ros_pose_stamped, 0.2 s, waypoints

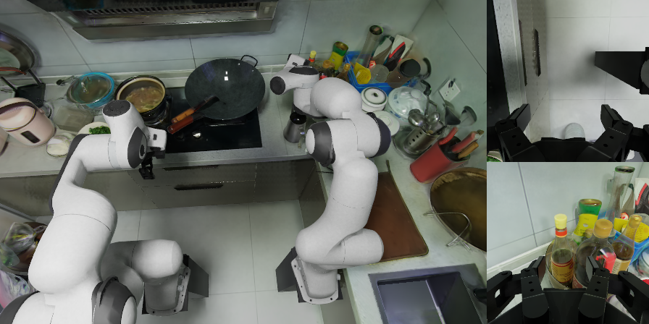R 816 -346 280, 73 -51 -46, -58 -82 0, 51. L 330 297 311, 1 1 -100, -100 1 -1, 85. Camera -145 -7 1173, 48 -3 -88, -7 -100 -1
right_pose: {position: {x: 0.8156, y: -0.3462, z: 0.2803}, orientation: {x: 0.813, y: -0.257, z: 0.497, w: 0.159}}
right_gripper: {position: 0.0508}
left_pose: {position: {x: 0.3303, y: 0.2966, z: 0.3113}, orientation: {x: -0.702, y: 0.712, z: 0.002, w: 0.007}}
left_gripper: {position: 0.0849}

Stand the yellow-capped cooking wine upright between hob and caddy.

right_pose: {position: {x: 0.8701, y: -0.3730, z: 0.2816}, orientation: {x: 0.813, y: -0.257, z: 0.498, w: 0.158}}
